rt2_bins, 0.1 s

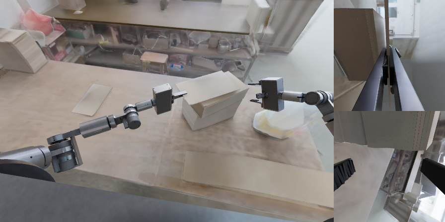R 792 -385 244, 66 47 -59, 48 34 81, 96. L 671 5 298, 51 -86 0, 0 0 100, 2. Base. Head 8 52. Camera 61 9 900, 62 9 -78, 14 -99 0

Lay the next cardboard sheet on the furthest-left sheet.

0 128 128 128 128 128 128 0 127 144 131 128 128 132 255 128 128 128 128 128
